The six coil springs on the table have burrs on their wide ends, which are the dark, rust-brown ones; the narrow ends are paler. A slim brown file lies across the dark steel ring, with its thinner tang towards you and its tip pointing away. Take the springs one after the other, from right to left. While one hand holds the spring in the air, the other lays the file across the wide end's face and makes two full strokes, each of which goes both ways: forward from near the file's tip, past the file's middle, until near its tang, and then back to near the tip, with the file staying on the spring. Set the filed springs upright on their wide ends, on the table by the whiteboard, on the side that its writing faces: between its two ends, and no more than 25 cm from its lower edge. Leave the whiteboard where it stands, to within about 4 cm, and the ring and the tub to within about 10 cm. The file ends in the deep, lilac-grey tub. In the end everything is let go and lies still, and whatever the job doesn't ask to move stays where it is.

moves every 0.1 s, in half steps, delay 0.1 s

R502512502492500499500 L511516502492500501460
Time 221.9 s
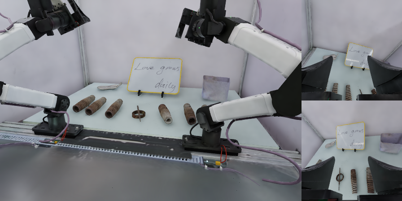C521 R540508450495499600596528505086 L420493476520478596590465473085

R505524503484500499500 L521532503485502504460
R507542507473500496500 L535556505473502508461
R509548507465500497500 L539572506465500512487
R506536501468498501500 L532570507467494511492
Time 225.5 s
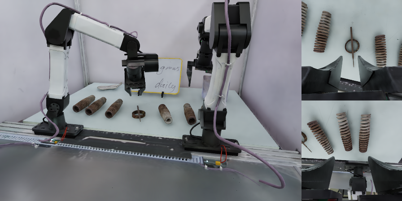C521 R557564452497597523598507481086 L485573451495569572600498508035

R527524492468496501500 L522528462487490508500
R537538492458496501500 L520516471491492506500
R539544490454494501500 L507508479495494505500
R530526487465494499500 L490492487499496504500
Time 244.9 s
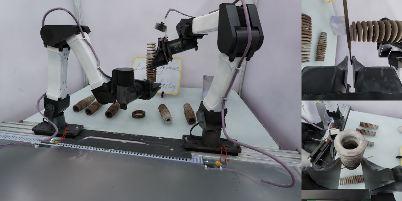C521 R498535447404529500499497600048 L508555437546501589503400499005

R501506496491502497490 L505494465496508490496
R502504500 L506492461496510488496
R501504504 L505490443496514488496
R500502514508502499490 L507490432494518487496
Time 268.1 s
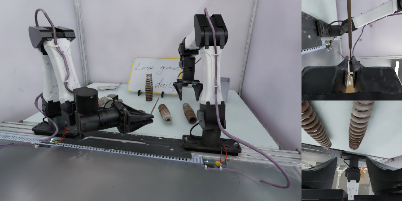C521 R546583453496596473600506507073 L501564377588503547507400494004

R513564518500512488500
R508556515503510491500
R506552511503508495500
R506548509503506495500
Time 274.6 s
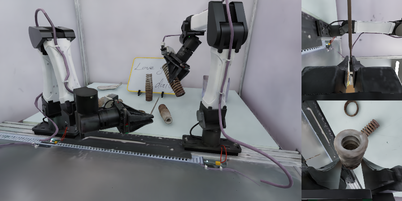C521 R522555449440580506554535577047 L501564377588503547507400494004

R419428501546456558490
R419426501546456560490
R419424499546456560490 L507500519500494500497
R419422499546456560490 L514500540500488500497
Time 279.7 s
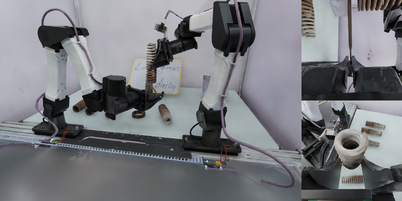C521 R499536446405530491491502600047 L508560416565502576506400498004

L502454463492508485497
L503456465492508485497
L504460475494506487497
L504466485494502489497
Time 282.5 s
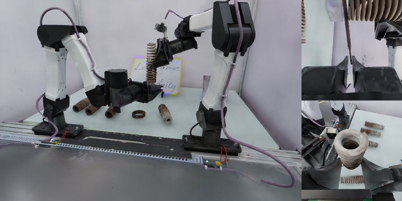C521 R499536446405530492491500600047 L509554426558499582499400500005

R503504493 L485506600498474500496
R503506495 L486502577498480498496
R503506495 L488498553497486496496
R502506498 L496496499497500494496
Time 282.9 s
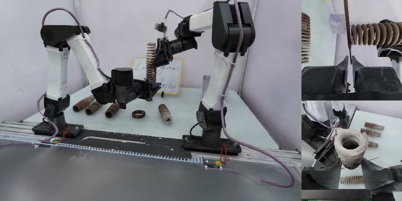C521 R499535446405529491491500600047 L508555438549500587502400499005

R502504498 L502496459497510494496
R502504500 L503494457497510492496
R502504502 L502494439497516492496
R499502508506500499490 L503494431495520493496
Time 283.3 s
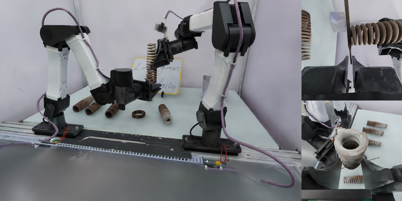C521 R499536444405530490491505599047 L509555432552500585503400499005

R499502508506500501490 L505494416495524493496
R497500509506500501490 L502494409495526493496
R497498509507500503490 L500494409495526493496
R497496507507498503490 L499494429495520495496
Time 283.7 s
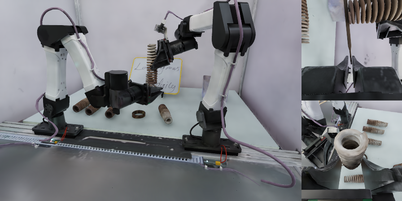C521 R499537445406531491492505600047 L509555418563500577502400499005

R497494507507498503490 L497496454495514495496
R497494505505498503490 L498496476495508495496
R496494503 L499498518495496497496
R498494502 L502498548497488496496
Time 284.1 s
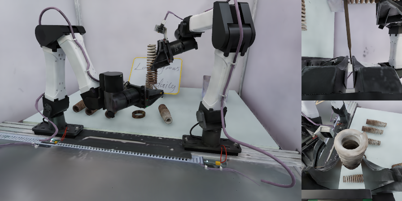C521 R499537446405531491492503600047 L509555412567500574501400499005

R498494500 L500498577497480496496
R498494498 L497498598497476496496
R499496494 L496500606498474498496
R501498492492500501490 L490502605498474498496
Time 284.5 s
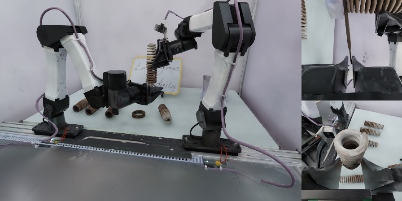C521 R499536447405531492491498600047 L509554423560500580500400500005

R501500492492500499490 L486502603498474498496
R501500492492500499490 L485500596498474498496
R501502494493502497490 L485500573497480496496
R503504495493502497490 L486498553497486496496
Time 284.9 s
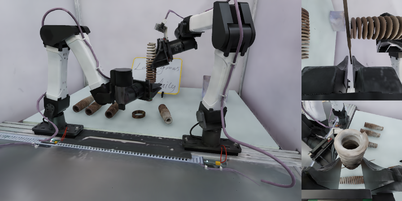C521 R498535446405529491490499600047 L508555436550500587502400499005

R504506497495502497490 L494496501497500494496
R504506499495502497490 L502496461497510492496
R502504500 L502494459497510492496
R500504502 L503494441495516493496
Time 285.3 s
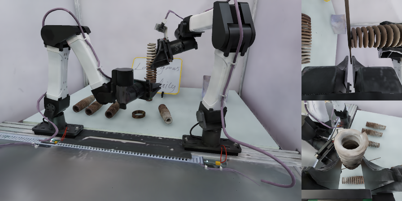C521 R499536444405529490491505599047 L508556434551500586503400499005

R500502510508502499490 L502492433495518493496
R500500512508502499490 L502494425495522493496
R500500510508500501490 L502494437495518493496
R497498509508500501490 L499494454495514493496
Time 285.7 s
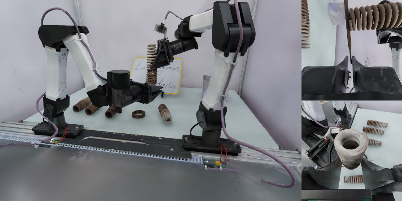C521 R499537445405531491492505600047 L509555423560500580502400499005

R497496507507500503490 L498494464495512495496
R497496507507498503490 L498494464495512495496
R499496504 L497494468495510495496
L496496474495508495496
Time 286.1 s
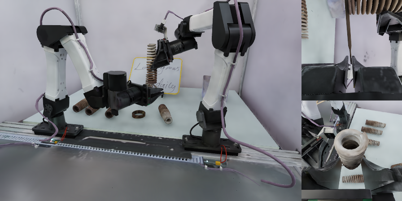C521 R499536446405531492492503600047 L509555417564500577501400499005

L497496480497506496496
L497496480497506496496
L497496480497506496496
L497496480497508496496
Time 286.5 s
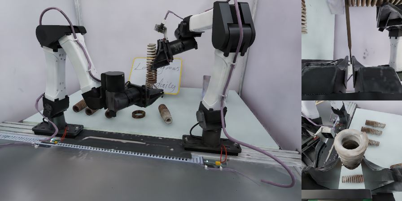C521 R499536446405531492492502600047 L509555414566500575500400499005

L498498484497506496496
L499498492
L497498496
hold
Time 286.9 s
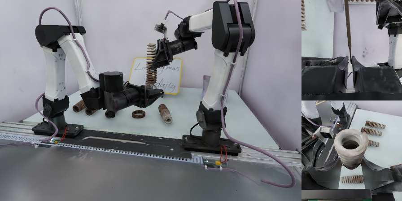C521 R499536446405530491491501600047 L509554413567500574500400500005

hold
L501520496501502504496
L505542493504502510496
L503552465506510513496
L501560439507518517496
R502494498 L497548446506516513496
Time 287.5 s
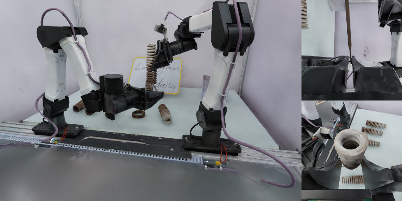C521 R499537446405530490491503600047 L509558408570500572502400498005

R506498509502506500490 L492534438504518510496
R507502521504512499490 L488528435504520510496
R511508533504516501490 L483524418503524508496
R511508531504514501490 L486524437503518508496
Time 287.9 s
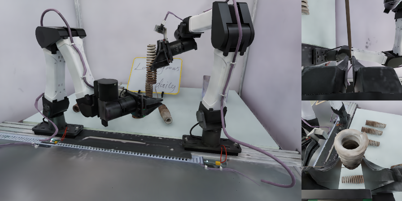C521 R499537448405530492493502600047 L508559397577500564503400497005

R519518544504522501490 L483524442503518508496
R523524555504528499490 L480526440504520510496
R527532571506534499490 L472528425506524509496
R524522559506530499490 L476528439506520509496
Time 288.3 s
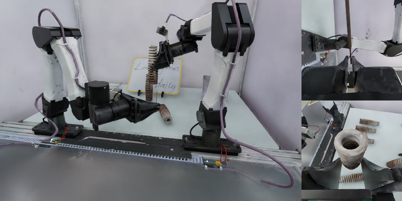C521 R501540454405531502503502600047 L505560386583501555503400497004

R522518563510530500490 L473528444506520509496
R523516569511532502490 L471528444506520509496
R529522578512536502490 L462530429506524509496
R524514565512532502490 L469528442506520509496
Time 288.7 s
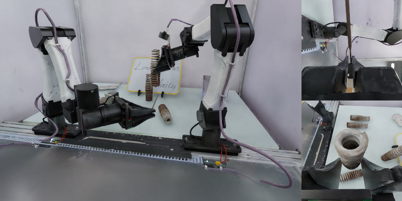C521 R504545462406531514515501599047 L500560375589501545502400497004

R525514569512532502490 L465530447507520509496
R524514573514534502490 L464530449507520509496
R530520584514538502490 L454530436507526507496
R526518573512534502490 L462528449507522507496
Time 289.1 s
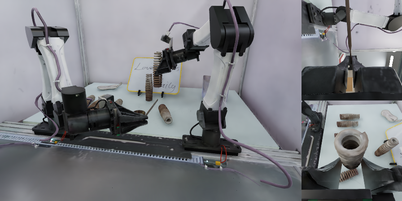C521 R507548469408529527527499596047 L495560364594501535502400496004

R531522582512538502490 L463530459509520507496
R534526590515544504490 L464532467509516509496
R534524588515542504490 L465532469509516509496
R540528597517548503490 L473534480509512509496
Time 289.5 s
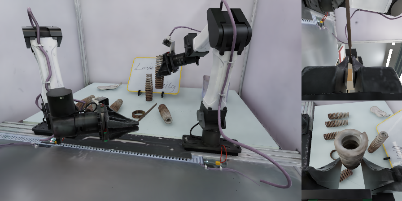C521 R510553478413529539541499591047 L489560356597501526502400496004

R541524603519550505490 L488532500509506509496
R539514595521548505490 L496532513509502509496
R544516596521550507490 L496532513509502509496
R546514600523554506490 L496532513509502507496
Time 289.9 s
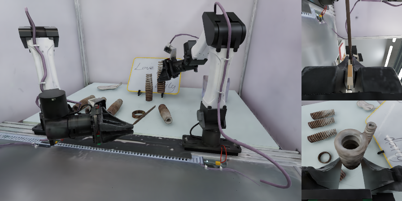C521 R513561488420529553555500584047 L488560354597501524502400496004

R543506594525550506490 L496532513509502507496
R545514594523552506490 L498526512509500507496
R545514590523550506490 L499518508505500505496
R543516590523550506490 L501510504
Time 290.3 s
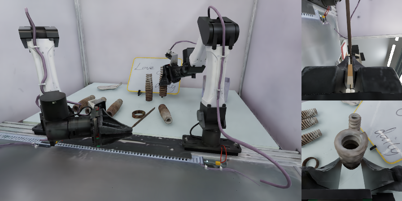C521 R517570498431529566569500573047 L487563355597503523504400493004

R537518579519544505490 L500504502
R533512566517538503490
R527498554517530503490 L500496502
R519476546521524503490 L500494502
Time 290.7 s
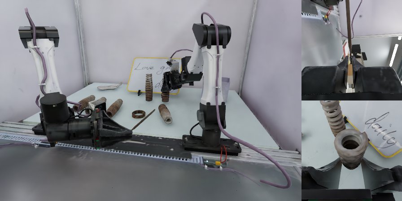C521 R521581504441533573578502562047 L487565355597504522506401491004

R513468543523518502490 L500494502
R511468541521516503490 L500494502
R508474539519514503490 L500494502
R508480537514514502490 L500496502
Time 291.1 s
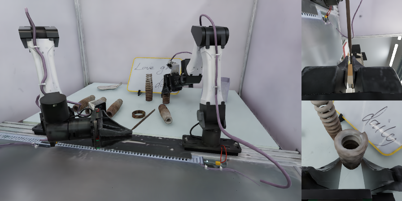C521 R522583506442532575580502561047 L487564355597504522506400492004

R507484533512514502490
R509490529508514501490
R508496527506514501490
R510502525504514501490
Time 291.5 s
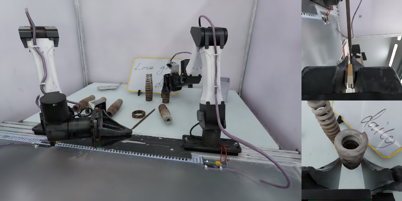C521 R521583508442531575580501561047 L487564355597504522505400492004

R509502521504514501490
R511502517504514499490
R510502515504514499490
R510502515502514500490
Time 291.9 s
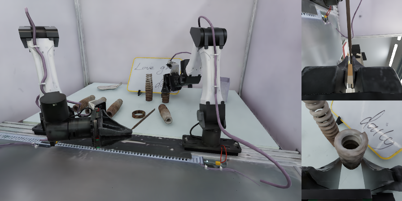C521 R521583509442531576580501560047 L487564355597504522505400492004

R510502515502514500490
R510502515502514500490
R510502513502512500490
R510502511502510500490
R509500507502508500490
R509502503
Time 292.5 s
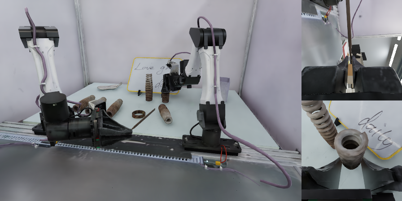C521 R522583510445530578582501557047 L487564355597504522505400492004

R506502501
hold
hold
hold
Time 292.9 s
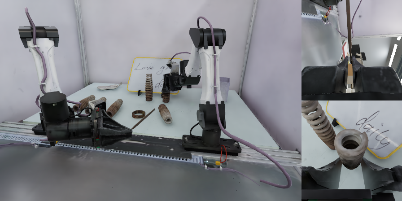C521 R522583511447530579583500556047 L487564355597503522505400492004

R499502496
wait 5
R499502496500498500536
R499502496500498500536
R500502498500498500534
R501506496
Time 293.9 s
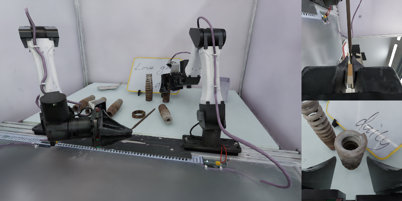C521 R522582511447528580583500556081 L487564355597503522505400492004

R499506494
R499506494
R497504496
hold
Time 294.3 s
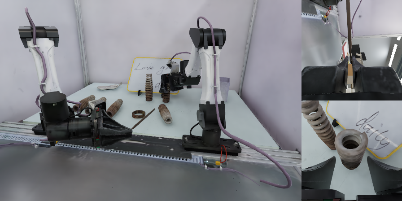C521 R522583511447529580583500556081 L487564355597503522505400492004

hold
R509494480
R521484464
R534472444
R547446438
R551432439506502499500
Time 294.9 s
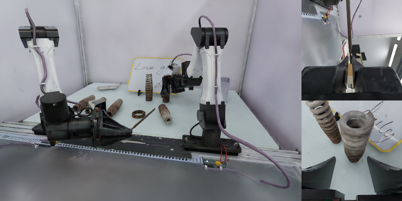C521 R526583503446532578583502556081 L487564355597503522505400492004

R535444430502506498500
R521464418493510497500
R512482411487512496500
R502496413481522493500
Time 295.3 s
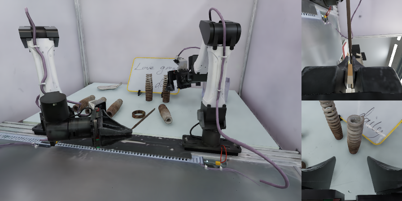C521 R530574491448530580584501554081 L487564355597503522505400492004

R493506414478530491500
R484516422474530492500
R484530422470536493500
R492536426468544493500
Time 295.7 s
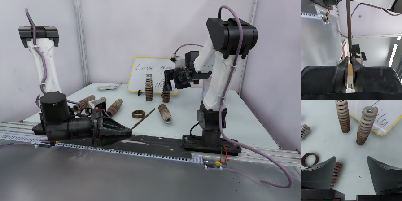C521 R525572479455537581588500548081 L487564355597503522505400492004

R498538434472542492500
R502538435474544492500
R510534446476544492500
R508530448478542491500
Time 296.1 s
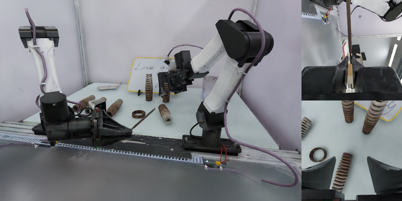C521 R520576469467548581593502537081 L487564355597503522505400492004

R511524456483538493500
R520514473489534494500
R519506481493530495500
R516500485495526497500
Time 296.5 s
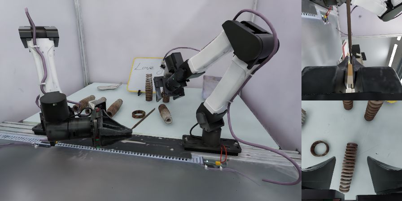C521 R519580462477556580596501527081 L487564355597503522505400492004

R510496486498522498500
R506492489500520498500
R507488491502520500500
R505488491502520500500
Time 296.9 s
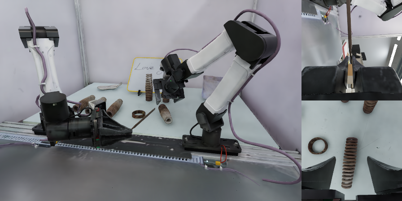C521 R518582458481559579597500523081 L487564355597503522505400492004

R505486493502520500500
R508484499502518500500
R509482505504516499500
R508478511504514501500
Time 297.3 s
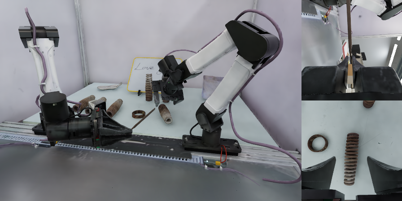C521 R518584456485561578598500520081 L487564355597503522505400492004

R506476511506512501500
R504474512506510501500
R502474514506510501500
R500476512506508501500
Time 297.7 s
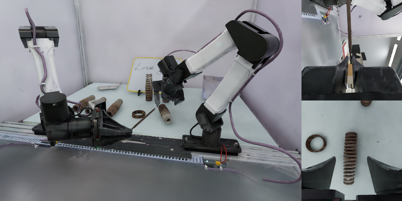C521 R519583456487561578599499517081 L487564355597503522505400492004

R500482510506506501500
R503492504
hold
hold
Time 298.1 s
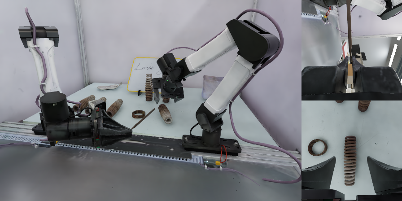C521 R519581457489559580599499514081 L487564355597503522505400492004

hold
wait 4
R498516498500500500493
R497530496500500500493
R495550495500502500494
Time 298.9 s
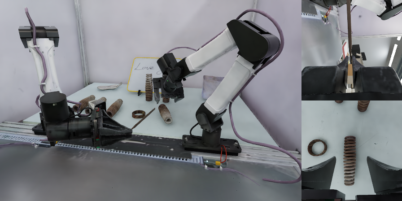C521 R518580458489558581599499514075 L487564355597503522505400492004

R497568492
R502574489
R503558493
R500542498
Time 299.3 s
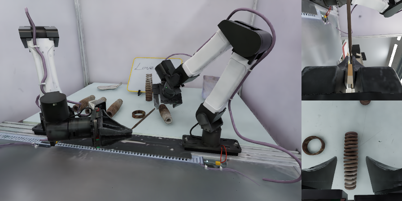C521 R518589456490560580599498514075 L487564355597503522505400492004

R500534498503504504500
R501534496
R505536493
R507534493
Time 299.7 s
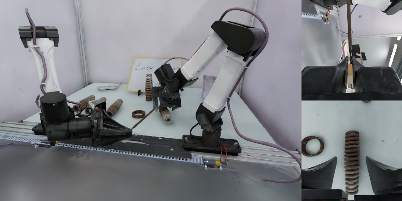C521 R517591457490558581599500513075 L487564355597503522505400492004

R507536491
R507536491
R507532491
R509526491
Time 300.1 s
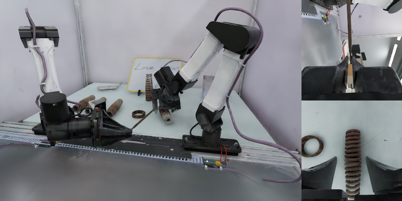C521 R516594457490558581599500513075 L487564355597503522505400492004

R511520490
R511520490
R513520490
R512522488
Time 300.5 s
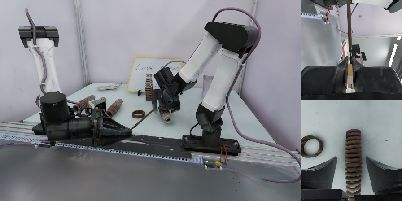C521 R516594457489558581599501513075 L487564355597503522505400492004

R511520490
R505512495
hold
hold
